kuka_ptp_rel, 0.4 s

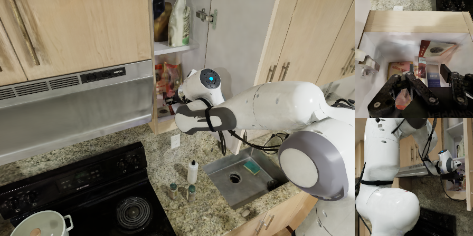R joints 15 -1 -7 -123 -6 170 8, 697 110 729, 73 9 -68, -13 99 -1, 58. Camera -85 388 1282, 74 -28 -61, -34 -94 1

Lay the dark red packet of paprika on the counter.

PTP_REL {A1 0.54, A2 -0.08, A3 -0.55, A4 -0.09, A5 -0.06, A6 0.04, A7 0.03}
GRIP(58.3)
